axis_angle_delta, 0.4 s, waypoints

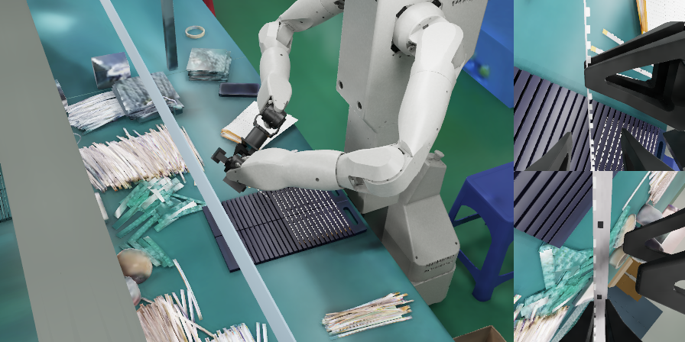R 538 -4 150, 80 29 -53, 30 58 76, 8. L 525 49 152, -31 -58 -76, -79 -28 54, 39. Camera 1083 1425 1556, -29 -67 -68, -92 40 0

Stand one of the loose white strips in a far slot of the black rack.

right rotation: 0.30 -0.40 -0.86 0.1; gripper: 0.2
left position: 0.4 -0.4 -1.0; rotation: -0.14 -0.86 0.49 0.1; gripper: 2.6
